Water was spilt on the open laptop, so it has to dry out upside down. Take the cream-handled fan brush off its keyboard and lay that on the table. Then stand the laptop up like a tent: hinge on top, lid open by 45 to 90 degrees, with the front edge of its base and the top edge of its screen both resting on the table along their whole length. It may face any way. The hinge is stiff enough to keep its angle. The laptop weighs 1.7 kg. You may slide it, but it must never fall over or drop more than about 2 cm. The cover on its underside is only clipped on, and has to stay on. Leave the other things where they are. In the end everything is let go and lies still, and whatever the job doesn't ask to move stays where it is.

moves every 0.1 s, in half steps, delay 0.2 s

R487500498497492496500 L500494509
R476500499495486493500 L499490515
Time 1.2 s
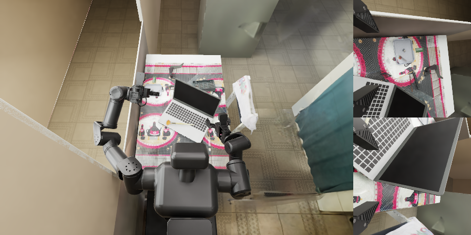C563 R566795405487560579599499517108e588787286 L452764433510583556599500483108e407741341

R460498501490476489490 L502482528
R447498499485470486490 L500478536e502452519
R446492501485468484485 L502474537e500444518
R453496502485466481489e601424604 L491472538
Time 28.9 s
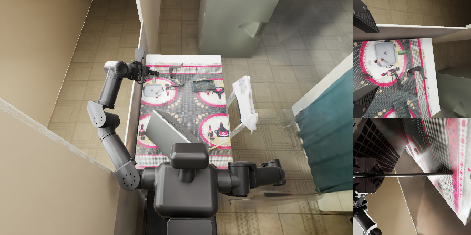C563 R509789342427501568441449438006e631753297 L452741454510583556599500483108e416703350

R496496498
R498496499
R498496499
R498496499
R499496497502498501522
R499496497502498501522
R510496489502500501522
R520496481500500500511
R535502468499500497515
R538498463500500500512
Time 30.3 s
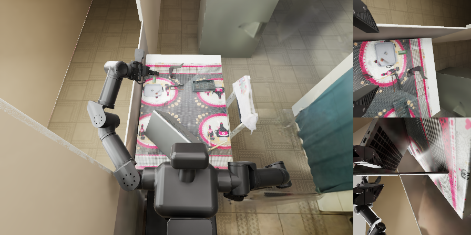C563 R517787335427499568442449437039e635748293 L452741454510583556599500483108e416703350

R526480475
R511498492
hold
hold
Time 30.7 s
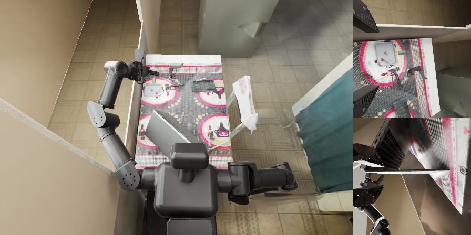C563 R521783330427499568442449437044e638743290 L452741454510583556599500483108e416703350

hold
hold
hold
hold
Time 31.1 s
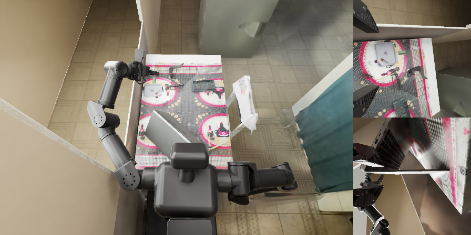C563 R521783330427499568442449437044e638742290 L452741454510583556599500483108e416703350

hold
hold
hold
hold
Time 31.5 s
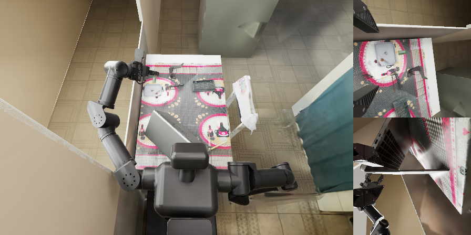C563 R521783330427500568441449437044e638742290 L452741454510583556599500483108e416703350

hold
hold
hold
hold
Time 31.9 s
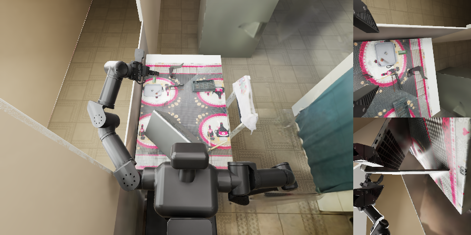C563 R521783330427500568441449437044e638742290 L452741454510583556599500483108e416703350

done
